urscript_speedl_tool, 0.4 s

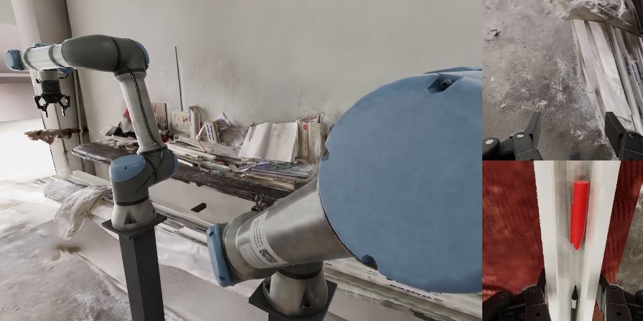R 419 400 -317, 28 94 -19, 55 1 83, 43. L -906 159 1286, -17 97 19, 75 0 66, 64. Camera 501, 0 29 96, 100 0 0

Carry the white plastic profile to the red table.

speedl(in_tool([-0.007, -0.002, -0.007, 0.00, 0.00, 0.00]), a=5) # right
rq_move(247) # right
speedl(in_tool([0.000, 0.000, 0.000, 0.00, 0.00, 0.00]), a=5) # left
rq_move(69) # left
